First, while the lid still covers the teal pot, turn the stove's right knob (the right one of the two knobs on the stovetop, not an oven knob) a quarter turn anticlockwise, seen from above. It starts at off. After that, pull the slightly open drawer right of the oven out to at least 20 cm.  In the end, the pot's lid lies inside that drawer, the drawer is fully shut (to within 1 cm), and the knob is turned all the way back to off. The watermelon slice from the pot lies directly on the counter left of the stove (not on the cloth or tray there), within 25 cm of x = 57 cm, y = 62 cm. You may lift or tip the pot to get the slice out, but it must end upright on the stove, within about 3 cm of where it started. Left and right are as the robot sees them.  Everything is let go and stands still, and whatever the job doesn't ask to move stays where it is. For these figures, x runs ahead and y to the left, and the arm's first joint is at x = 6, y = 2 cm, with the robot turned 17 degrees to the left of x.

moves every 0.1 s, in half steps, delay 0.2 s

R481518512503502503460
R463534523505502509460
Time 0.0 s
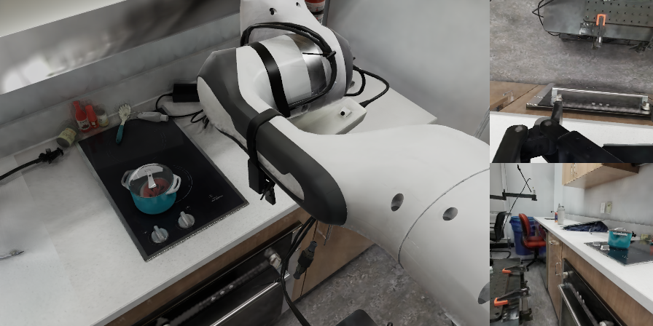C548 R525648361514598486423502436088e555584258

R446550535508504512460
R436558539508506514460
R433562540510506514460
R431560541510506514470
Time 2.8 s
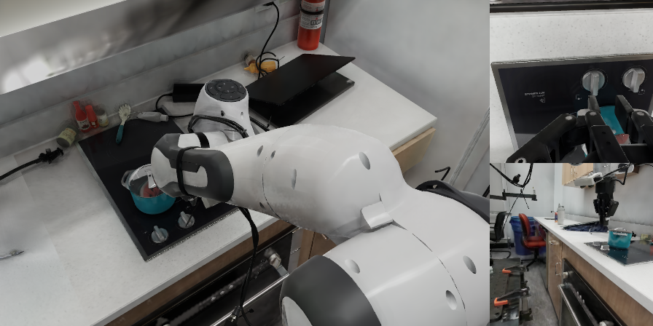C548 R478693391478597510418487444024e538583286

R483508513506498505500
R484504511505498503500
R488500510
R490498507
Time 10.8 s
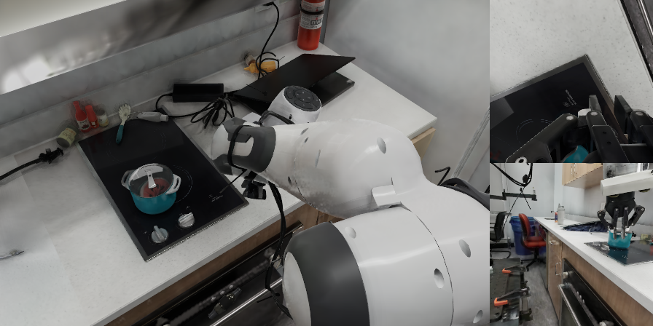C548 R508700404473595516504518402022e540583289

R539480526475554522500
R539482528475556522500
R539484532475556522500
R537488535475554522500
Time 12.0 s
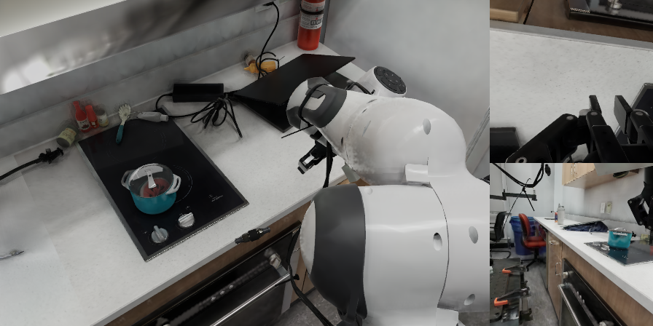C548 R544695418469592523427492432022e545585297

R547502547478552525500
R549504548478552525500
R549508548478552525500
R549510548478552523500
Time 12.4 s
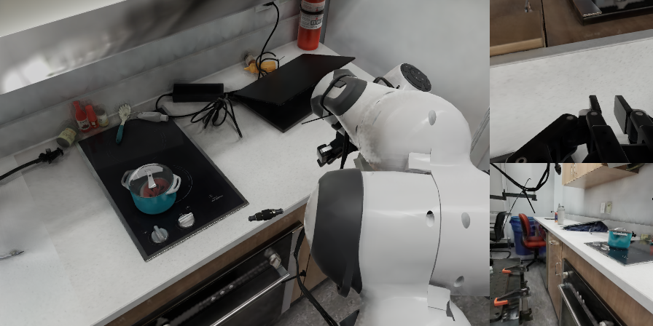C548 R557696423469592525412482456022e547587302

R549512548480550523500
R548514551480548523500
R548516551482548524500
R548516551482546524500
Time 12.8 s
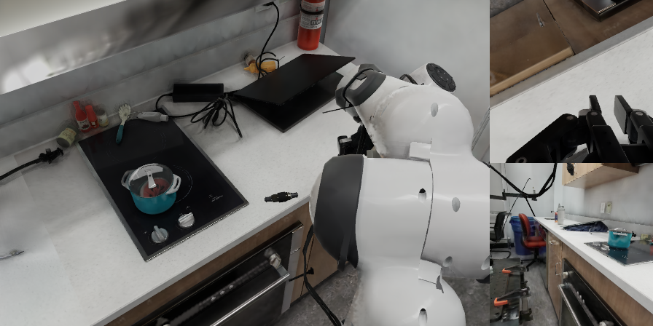C548 R570698428470591527405474482022e549591309

R548518551482546524500
R549516552482546524500
R549516554482546524500
R547516555481546522500
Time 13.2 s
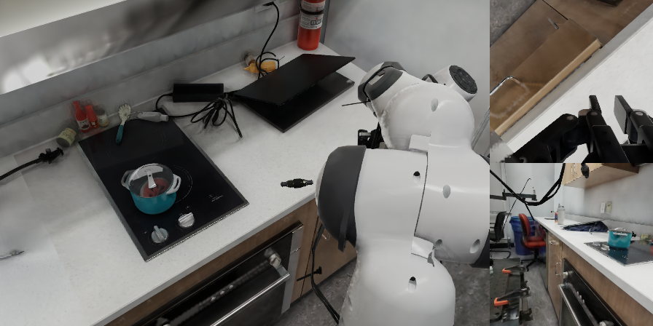C548 R584701432471591529406468508022e552595316

R548518557483546522500
R548520557483544522500
R545528556484544523500
R545534554484542523500
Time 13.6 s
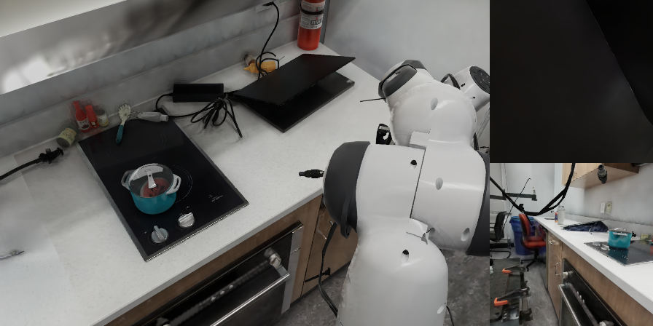C548 R598704437473591531413464534022e555601323

R540546551485538521500
R533556549487534520500
R528562546487532520500
R521568542489528520500
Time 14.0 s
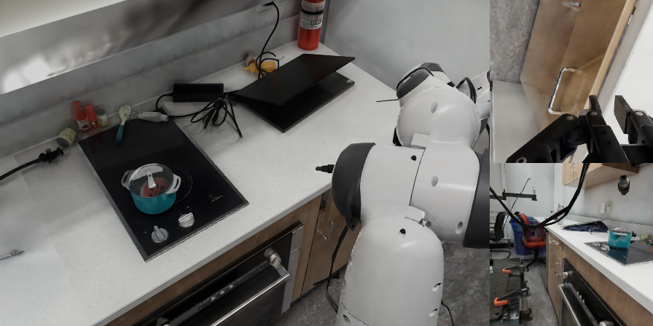C548 R609709440475592531424461552022e560607329

R516572539490524517500
R507570538492520517500
R494552535494514514500
R488542537496512514500
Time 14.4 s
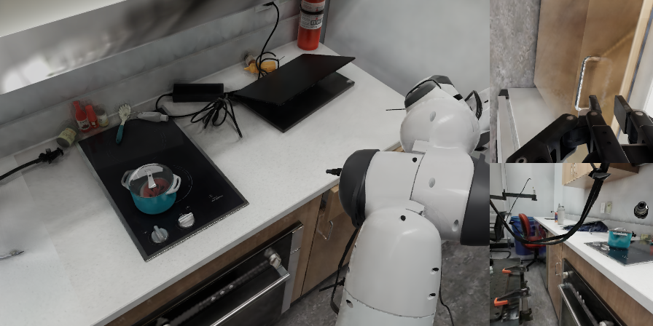C548 R619719442476592531435461565022e564616335

R483532536496510514500
R480528537498508513500
R477526534498508513500
R474522533498506513500
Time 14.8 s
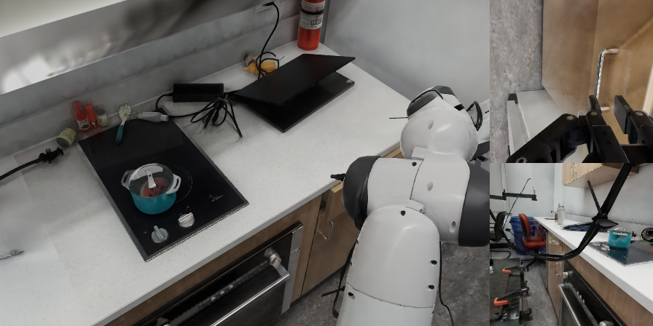C548 R625729443477592531442462572022e568624339

R470518532498506513500
R468514532500504513500
R466512533500504513500
R465512531500504513500
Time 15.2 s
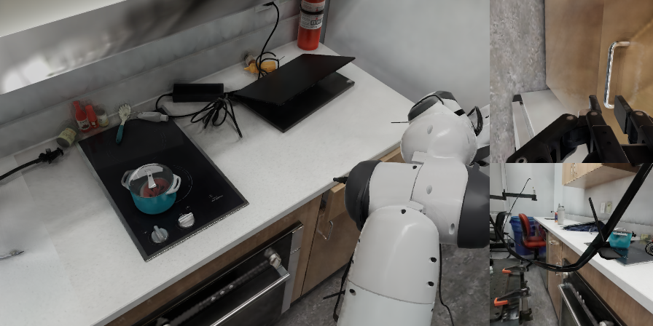C548 R628733444478593530445462574022e569627341

R465510531500504513500
R463506530500502513500
R461502530500500513500
R456498529500500513500
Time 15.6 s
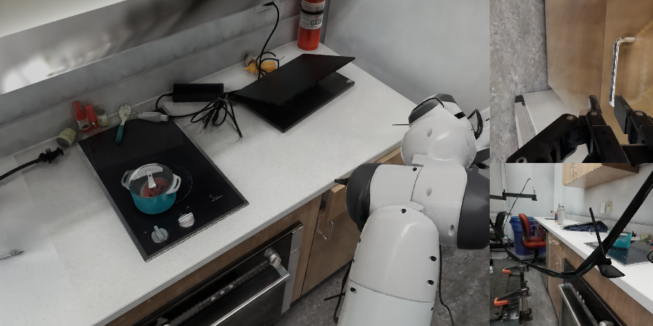C548 R629735444478593530446462575022e570630341

R455496530500500513500
R454494528500500513500
R453494526500500513500
R460496520499498511500
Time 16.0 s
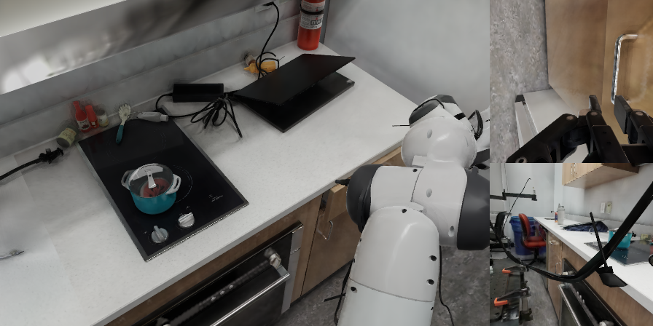C548 R630736445478593531447462576022e571631342

R472500512500498506500
R485502506
R494502502
hold
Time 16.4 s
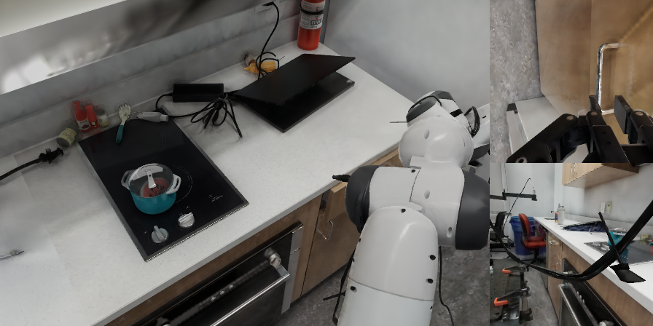C548 R625735447473591531448459575022e571632342

R503498497
R503498497
R503498497
R501498496
hold
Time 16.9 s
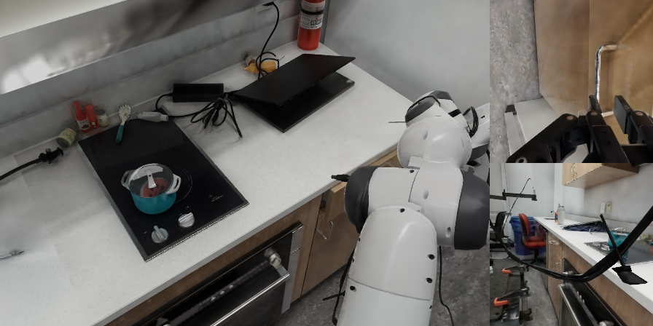C548 R624736448473591531448459575022e570632343

hold
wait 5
R493520504500500500505
R487538512500500500505
R481556520
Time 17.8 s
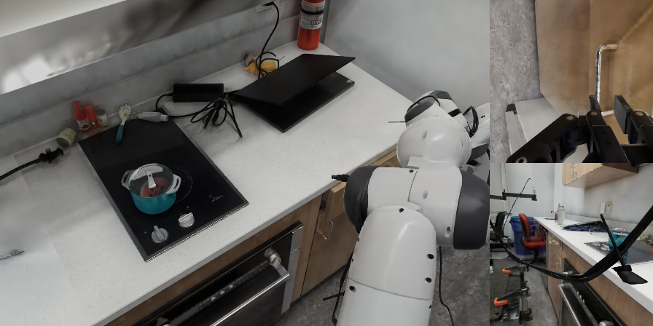C548 R624735448473591531448460575022e570632343

R481570528
R492554529
R498550536
R500544537
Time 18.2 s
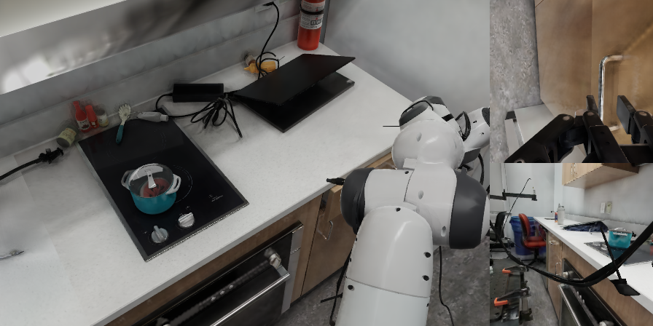C548 R620742448471591529448460576027e570635344

R503540539505502496500
R506532534505502496500
R507530531505502496500
R507526531505502496500
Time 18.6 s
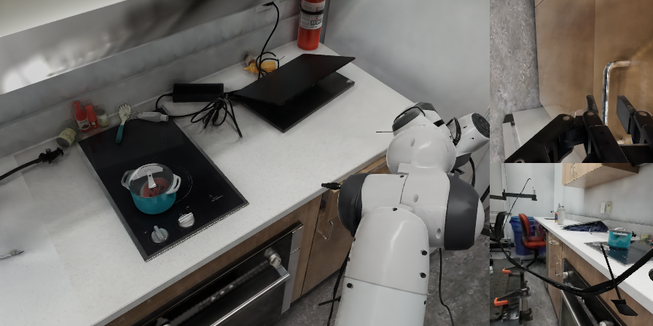C548 R618748450471592528448460575027e570640346

R507524531505504496500
R507524531505504496500
R506524529505504496500
R506524529506504498500
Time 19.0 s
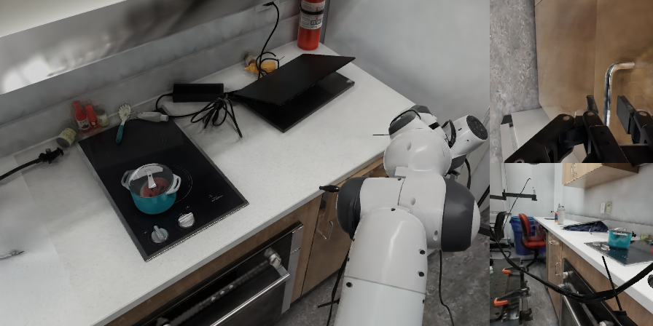C548 R617751451471592528447461575027e570642346

R508522527506504498500
R510518526506504498500
R513512523505504496500
R513508523505504496500
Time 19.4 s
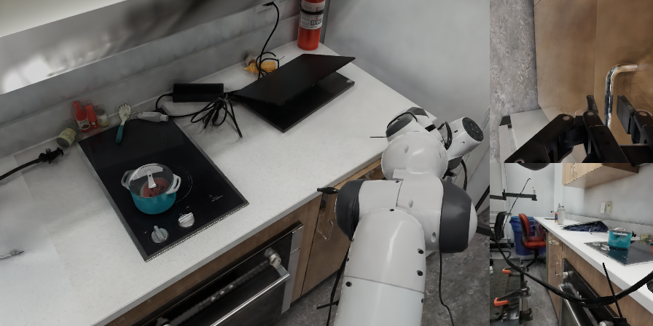C548 R616753452471592528447461575027e570645347

R514506521506504498500
R514506519506504498500
R514506519504504499500
R511506516
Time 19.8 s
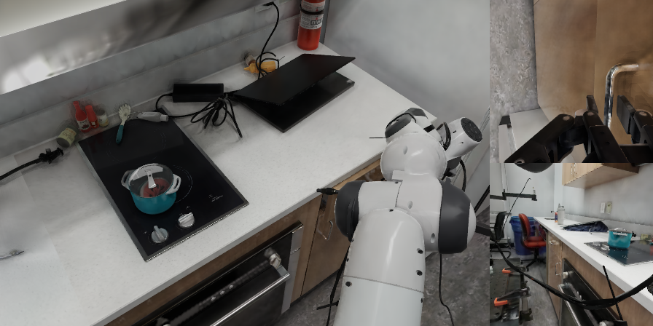C548 R616754453471592528447460575027e570646347

R509506510
R506504505
hold
hold
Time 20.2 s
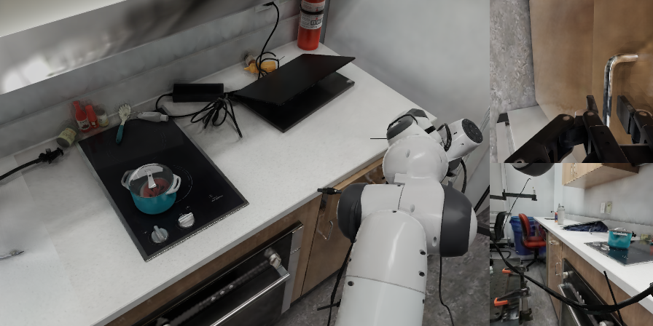C548 R618755455472591530448459575027e571648347

hold
R498498499
R498498499
R498498499
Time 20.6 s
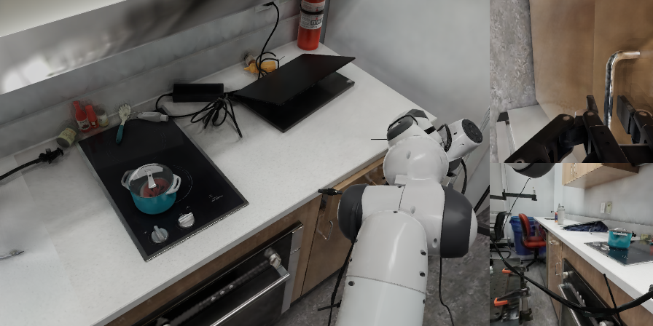C548 R618755455472591530448459575027e572648347

R496498499
R496498499
R496498499
R496498499
R496498499500500500473
R496498499500500500473
R498496499500500500477
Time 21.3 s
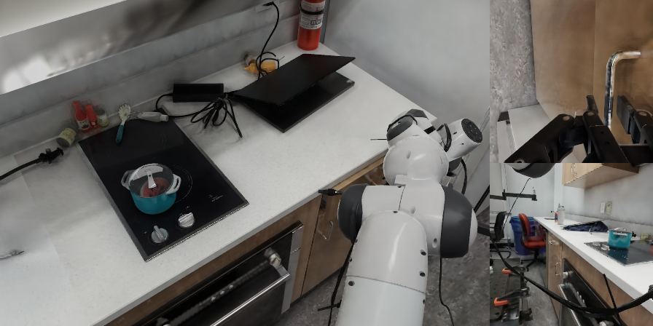C548 R618755455473591530448460575025e572648347

R501496498499500498487
R517496474502500501491
R535496450505500503491
R551496425506500507491
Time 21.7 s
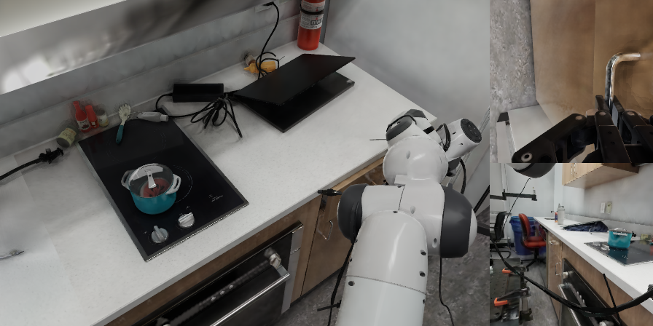C548 R618755456472591530448460575009e572648347

R566496404507498508491
R574496391506496513491
R577496386504494515491
R577496386502490520491
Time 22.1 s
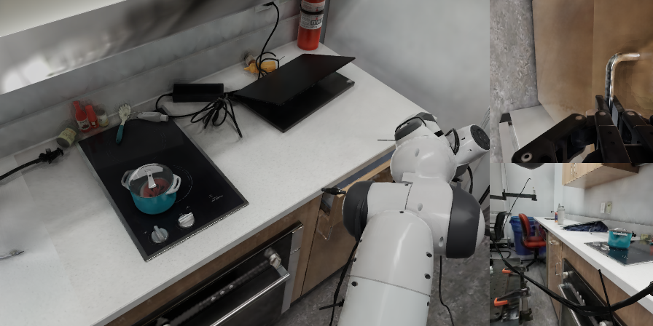C548 R621755451471591531448458575009e573646346

R574496391499488525491
R554496420501490518491
R548496430498486521491
R540496443496484522491
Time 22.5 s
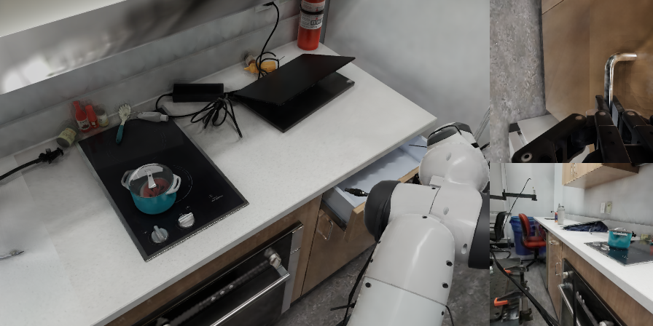C548 R631755435462588529450454574009e581643341

R534496451494482523491
R525496464497484518491
R524496468497486518491
R525498470496488516491
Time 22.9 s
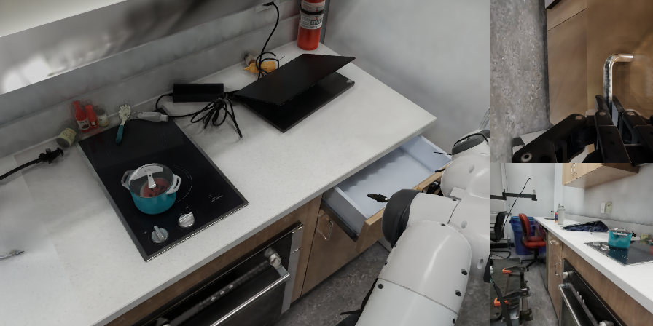C548 R637755427452584525451451572009e588646338

R523498470496488516491
R525498470498490513491
R525498470497490511491
R525498470497492511491
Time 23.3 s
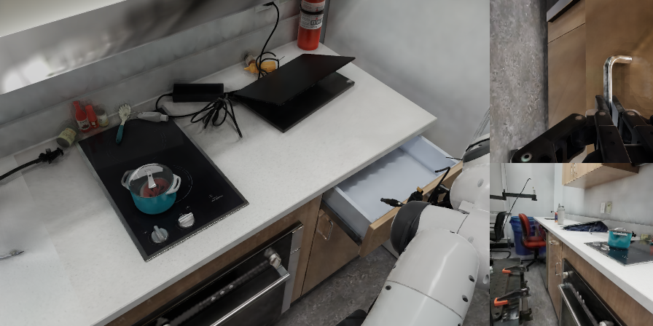C548 R639755424446581521451449571009e593653336

R523498472496492509491
R523498472496492509491
R520498477496494507491
R518498482498496507491
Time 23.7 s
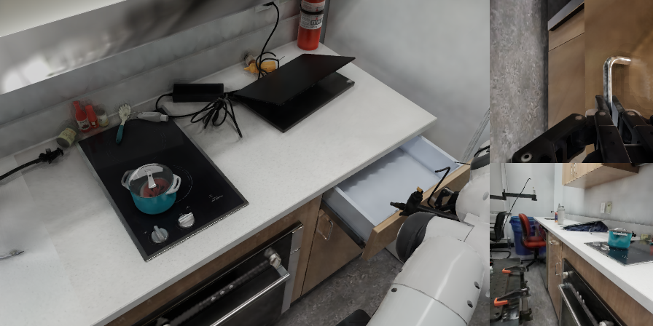C548 R640754421442579519452448570009e596658334

R516498485
R515500487
R515500487
R515500487
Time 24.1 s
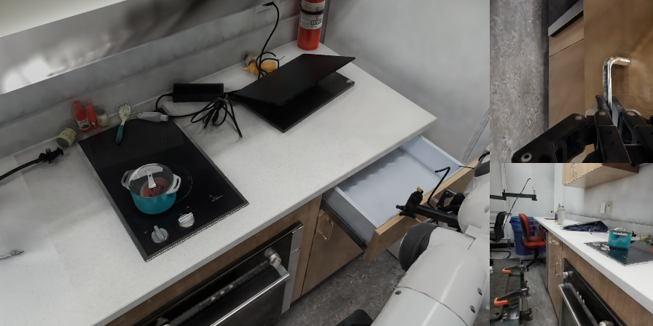C548 R641754420439578517452447570009e598664332

R514500490
R512500492
R510500497
R505500503
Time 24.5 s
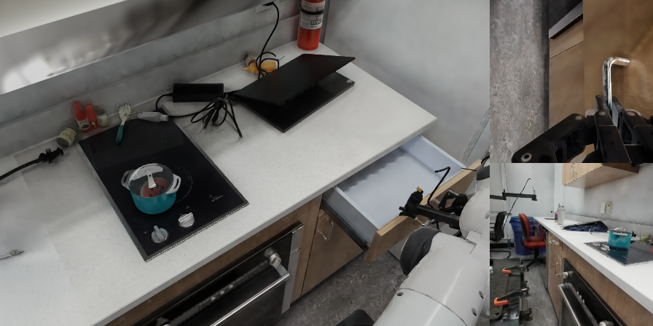C548 R642754418438577516452447570009e600667331

R502500508e497492503
R502500508
R502500508
R502500508
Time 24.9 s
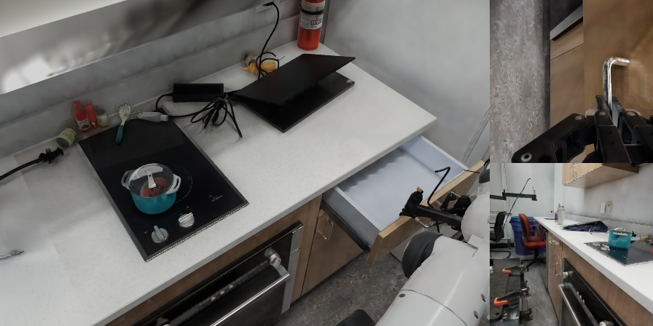C548 R642754417438577516452447570009e600668330

R502500508
R502500508
R502500508
R500500508
R524464512501504489515
R548428513499506482515
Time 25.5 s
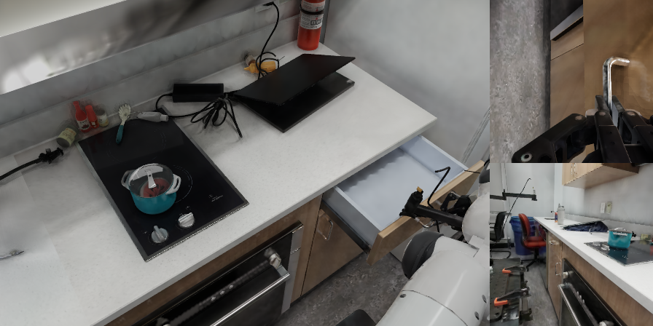C548 R642754417438577515452447570009e601668330

R559404522495510470514
R542390517490510472505
R515396516487510470500
R492410515483510470500
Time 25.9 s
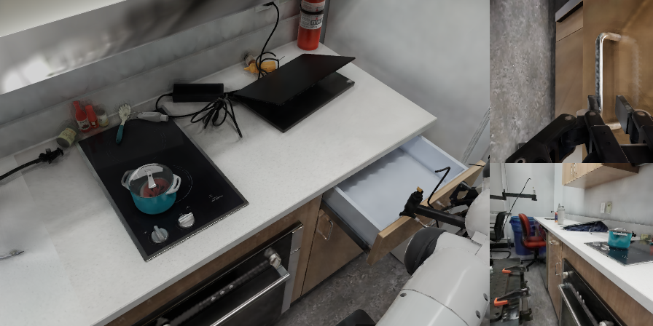C548 R652746421448583519449452571024e600663330

R455412517480510466500
R428408517477510465500
R396408514478508467500
R374410505478508469500
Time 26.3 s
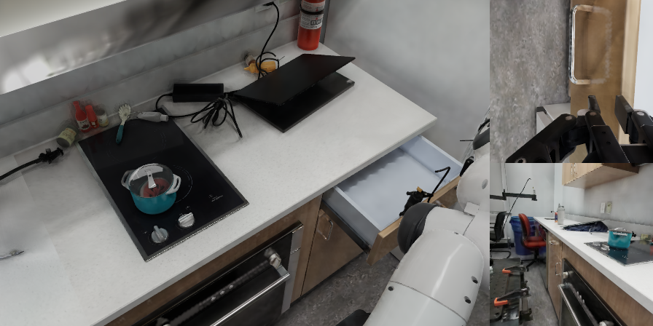C548 R657733428465592519445464575024e595650334

R372428491481508476500
R380446481483506484500
R394462471485506490500
R401472468486506494500
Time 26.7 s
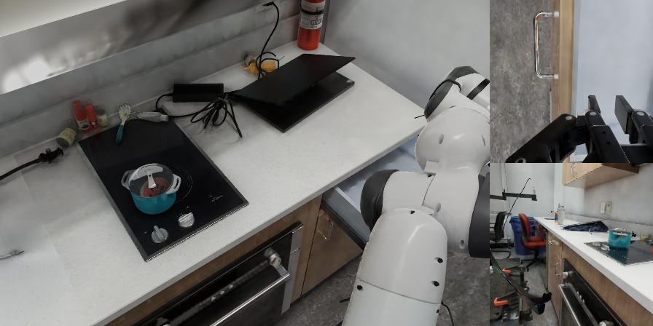C548 R642716439488599512441483579024e575631340

R402476472486506496500
R401476475486504496500
R397476476486500496500
R396476472487498498500
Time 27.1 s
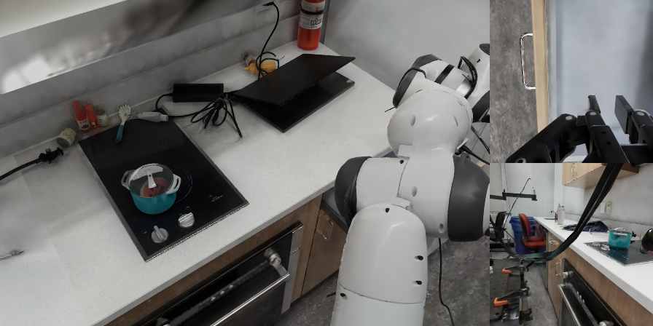C548 R629710441496600508441491581024e564623340

R397478469489496497500
R397478461489492499500
R395478454490488501500
R398480449490486503500
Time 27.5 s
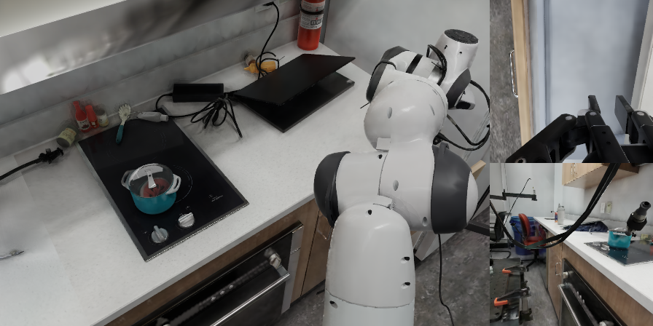C548 R616705444501600504439497579024e555618339

R396482443493484504500
R396484437493480504500
R397486432493478506500
R394486429492474507500
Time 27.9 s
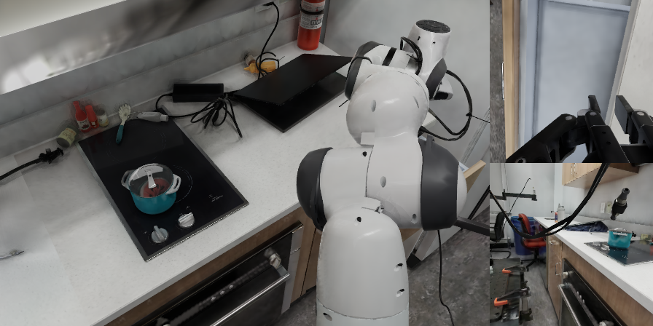C548 R603700444503600503433500574024e548612336

R393488427492472507500
R397488426493470506500
R395490426494470508500e483436428
R393490427494470508500
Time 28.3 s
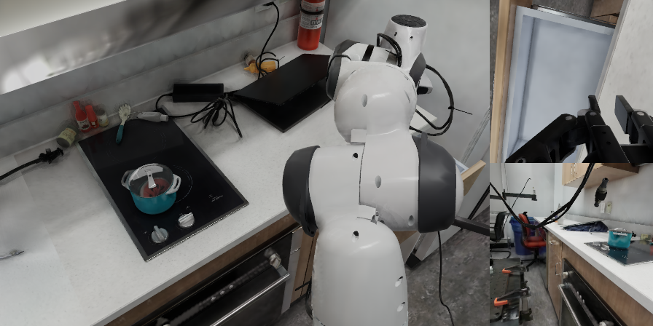C548 R589696441504600502425501566024e543606330

R395490426494470508500
R395492426494470508500
R393494427494468508500
R396496428492470507500
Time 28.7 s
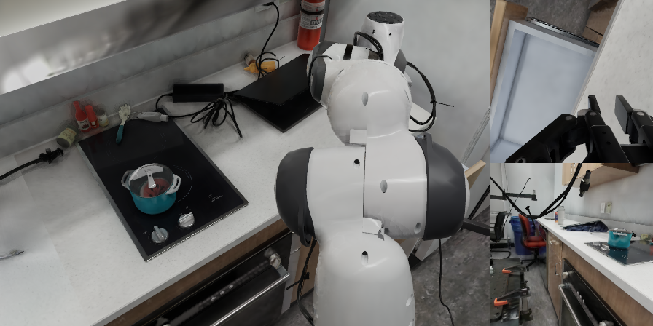C548 R575692438504600503417501556024e540600323

R396498430492470507500
R397500432493470506500
R401502433493472506500
R402504435493474504500
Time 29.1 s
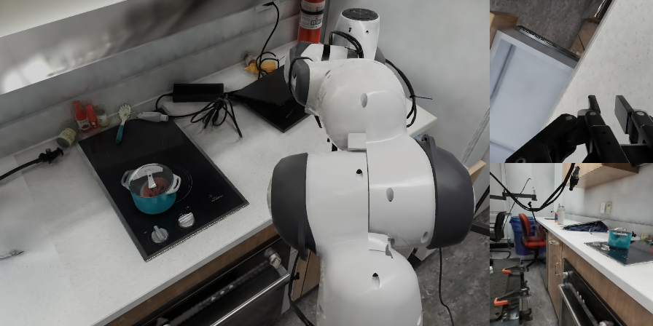C548 R561689434503600503410501544024e538595317

R402504435491474505500
R402506437491474505500
R403508439491476505500
R403510439491476505500
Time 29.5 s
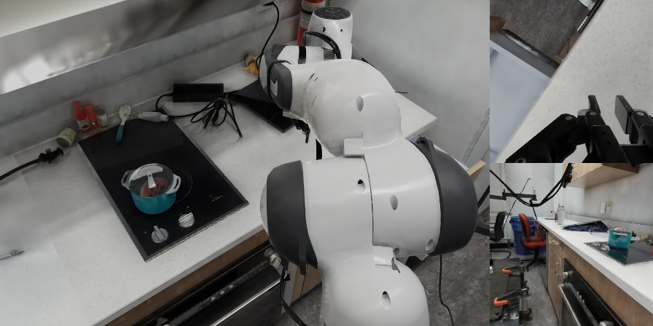C548 R548687432502600504406501535024e536593313

R407512439490478503500
R407512439490478503500
R407514439492480502500
R410514441492480502500
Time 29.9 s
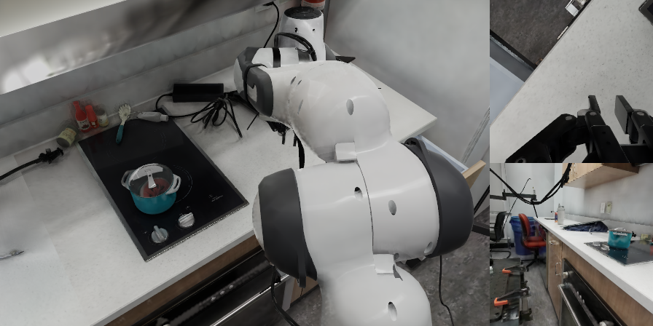C548 R531685430501600504403500524024e533592310

R410514441492482502500
R410514443492482500500
R413514446492484500500
R412514447492484500500
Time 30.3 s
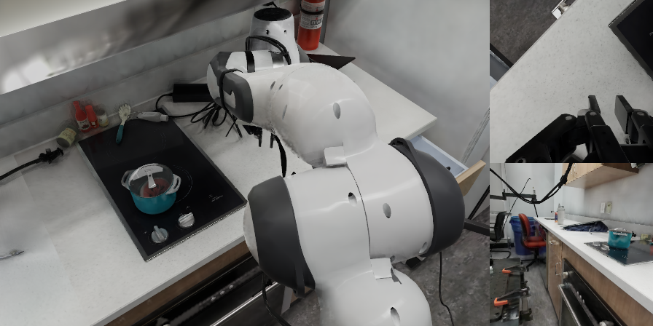C548 R518685428501600504401500515024e531591309

R412514449492484500500
R416512454491486498500
R414510456491486498500
R413510459491484498500
